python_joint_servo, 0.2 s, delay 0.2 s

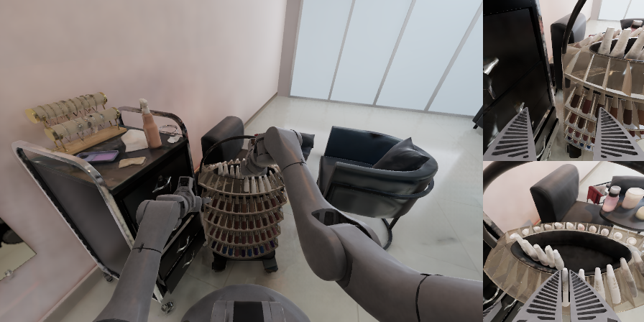R joints -35 16 -9 -76 13 -73 -20, 582 3 778, 62 16 -77, 15 -99 -8, 11. L joints 67 0 0 -103 1 55 1, 516 231 690, 77 2 -64, 1 -100 -1, 119. Base. Camera -115 23 1314, 83 1 -55, 1 -100 1
right.servo_j([-0.610, 0.275, -0.156, -1.335, 0.233, -1.269, -0.350])
right.gripper.move(0.011)
left.servo_j([1.169, -0.008, 0.005, -1.798, 0.012, 0.968, 0.015])
left.gripper.move(0.119)
base.move(0.000, 0.000, 0.000)

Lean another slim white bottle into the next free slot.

right.servo_j([-0.478, 0.272, -0.136, -1.111, 0.341, -1.251, -0.409])
right.gripper.move(0.004)
